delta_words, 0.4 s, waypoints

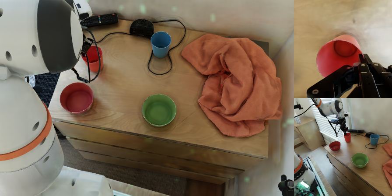R -235 878 584, 14 99 -5, -93 14 33, 4. Camera 957, 0 91 42, 100 0 0

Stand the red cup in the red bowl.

R left 11 up 80 near 38 tipaway 0 close 4
